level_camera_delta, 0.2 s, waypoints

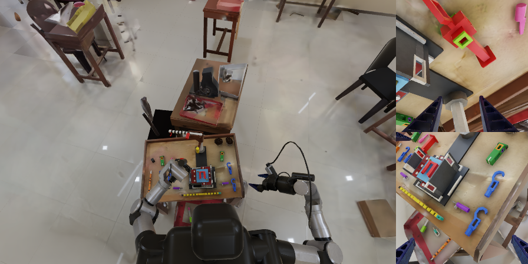R 319 1111 305, -68 63 38, 70 39 60, 103. L -114 1206 436, 4 91 40, -78 -22 58, 42. Camera 1338, -2 87 50, 100 2 0

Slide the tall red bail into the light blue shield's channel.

R499501499500500499500 L485515510500467487499
